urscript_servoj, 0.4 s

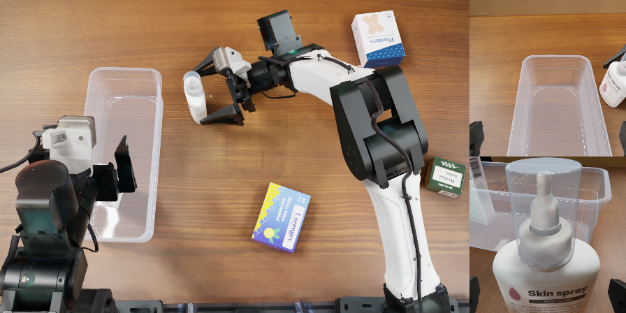R joints 23 143 95 -14 -75 -60, 401 85 62, -24 95 -21, 97 24 -3, 94. L joints -3 32 27 -24 0 0, 259 240 206, 87 -3 -48, -3 -100 0, 95. Camera 6 38 904, 31 -2 -95, -2 -100 1
servoj([0.3988, 2.4912, 1.6630, -0.2502, -1.3168, -1.0519]) # right
rq_move(4) # right
servoj([-0.0527, 0.5579, 0.4758, -0.4213, -0.0070, -0.0017]) # left
rq_move(2) # left

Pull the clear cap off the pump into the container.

servoj([0.3475, 2.4266, 1.7812, -0.5363, -1.3339, -1.2586]) # right
rq_move(1) # right
servoj([-0.3988, 0.6769, 0.3513, -0.1396, -0.3521, -0.2056]) # left
rq_move(1) # left
